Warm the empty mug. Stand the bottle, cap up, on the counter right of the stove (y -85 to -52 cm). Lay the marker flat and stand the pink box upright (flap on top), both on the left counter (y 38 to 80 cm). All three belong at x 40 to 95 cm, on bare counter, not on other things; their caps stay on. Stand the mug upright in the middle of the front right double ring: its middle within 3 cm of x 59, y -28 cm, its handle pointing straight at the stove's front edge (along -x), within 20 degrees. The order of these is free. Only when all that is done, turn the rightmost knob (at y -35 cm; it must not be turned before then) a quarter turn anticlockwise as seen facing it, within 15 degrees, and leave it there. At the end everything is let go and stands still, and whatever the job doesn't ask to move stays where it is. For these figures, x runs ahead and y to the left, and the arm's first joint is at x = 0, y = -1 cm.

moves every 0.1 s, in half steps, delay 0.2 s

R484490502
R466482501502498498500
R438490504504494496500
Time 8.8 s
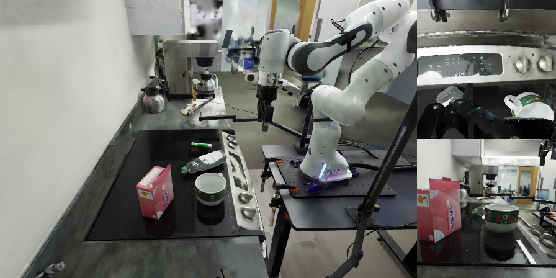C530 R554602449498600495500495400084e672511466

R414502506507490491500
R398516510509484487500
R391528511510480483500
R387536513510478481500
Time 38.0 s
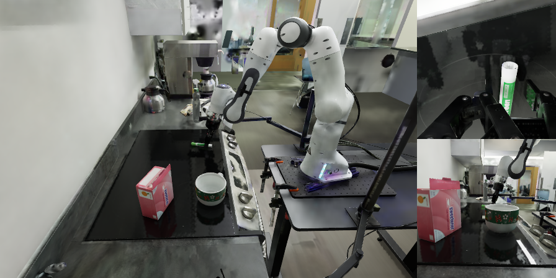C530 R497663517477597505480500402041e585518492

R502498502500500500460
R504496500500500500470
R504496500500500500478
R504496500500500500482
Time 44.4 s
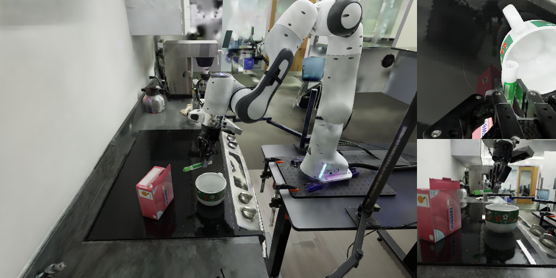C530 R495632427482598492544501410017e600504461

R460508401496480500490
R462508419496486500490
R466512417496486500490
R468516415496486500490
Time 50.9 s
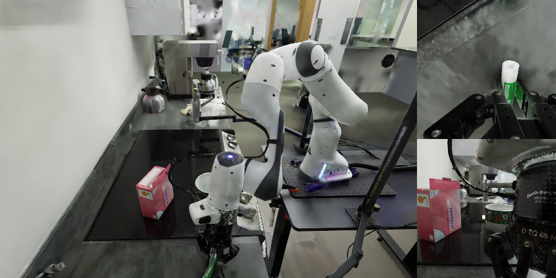C530 R504666347488597479588500452017e565535437

R498500500500502498524
R498500500500502498524
R498500500500500498524
R498500500500500498517
R500500500500500498509
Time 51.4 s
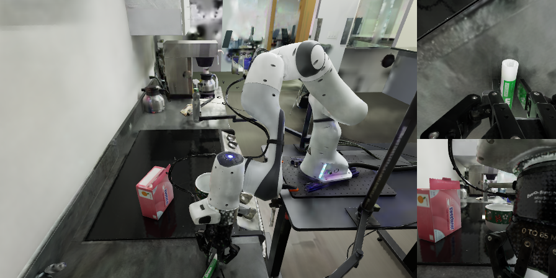C530 R504666347488597479588500452028e565535437

hold
hold
hold
hold
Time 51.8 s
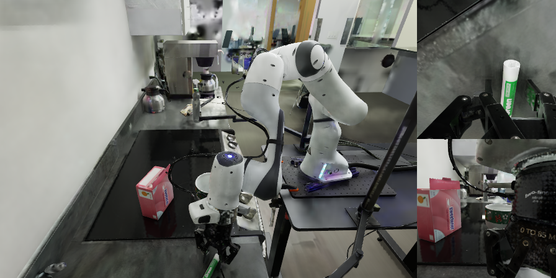C530 R504666347488597479588500452041e565535437

hold
hold
hold
R498482502
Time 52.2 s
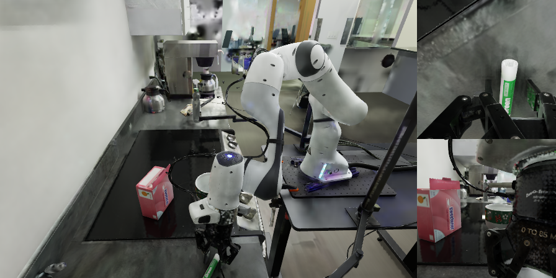C530 R504665347489597479587499452041e565535437

R500462502
R491442515
R485428528
R467418557500498502510
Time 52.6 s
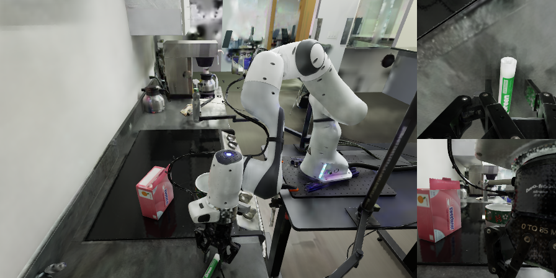C530 R504663347490597478588499452041e566534438

R454412581500498502510
R443412598500496502518
R438412607502494502510
R438412605502494502518
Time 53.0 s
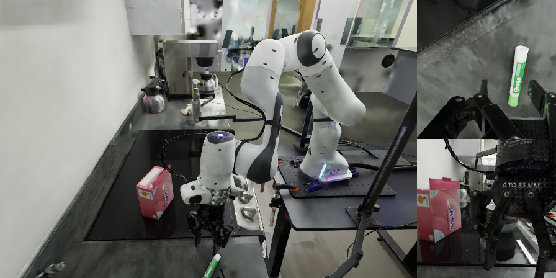C530 R497651353489597477588499452051e568528445

R440414600500492502510
R441410594500492502518
R439408590500492502511
R438400584498494502514
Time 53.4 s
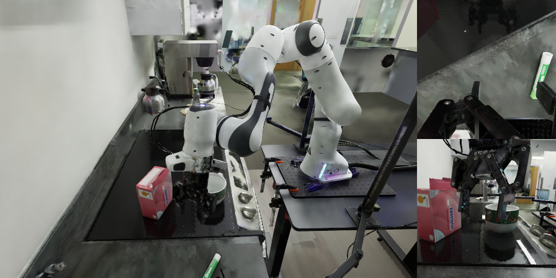C530 R486638369490597477589499455069e571523455

R440394580498494504506
R440398586498494504500
R441404594500494502500
R441428590500494502500
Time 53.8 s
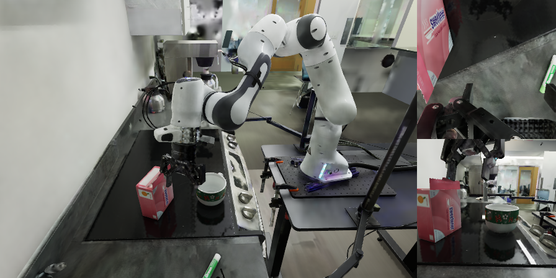C530 R477623383490597476591499458084e575518462

R440448584
R441462576498496502500
R457478548
R454484545
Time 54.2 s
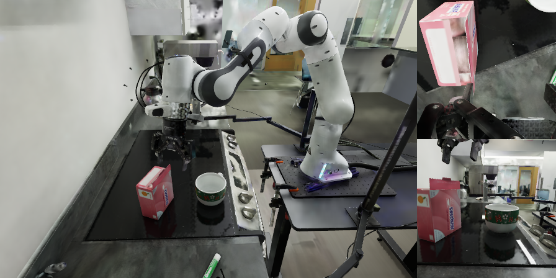C530 R469612397490597476592500461084e578516466

R452488541496498500500
R450492541
R448494541
R451498537
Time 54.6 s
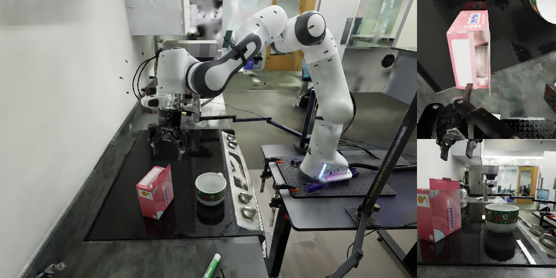C530 R465609405490597476593500463084e577517469

R462500524
R466504519
R467506515
R468508517
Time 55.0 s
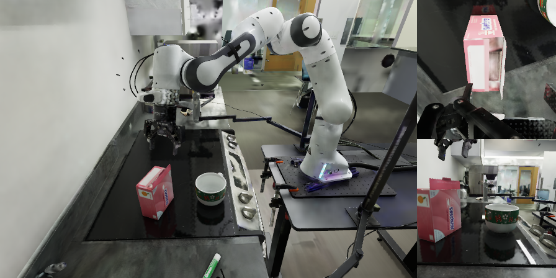C530 R460607410491596475593499463084e575518470

R466508519
R466510519
R466510519
R468510517
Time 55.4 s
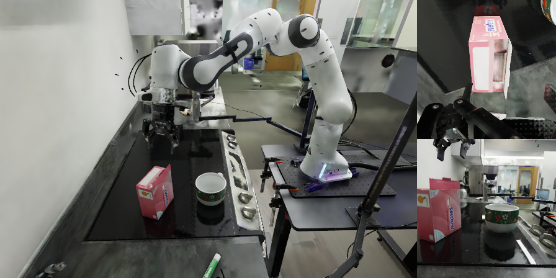C530 R459608412491596474593499464084e574520471

R471508513
R475508511
R479508508
R481508508
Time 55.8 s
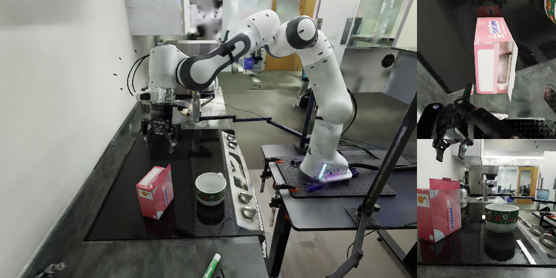C530 R457608413491596473593499464084e573521472

R481508508
R481508508
R482508506
R486506501
R490504499
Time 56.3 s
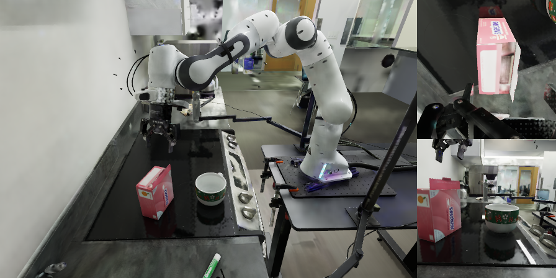C530 R456608414491596473593499463084e573521472

R494500499
hold
hold
hold
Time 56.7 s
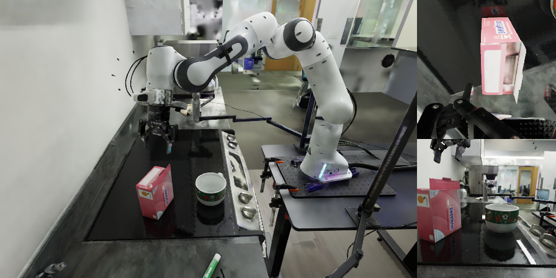C530 R454609414490596474593499463084e572522471

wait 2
R500520496500498500500
R497540490
R494568482500496500500
R489588475
R489576475
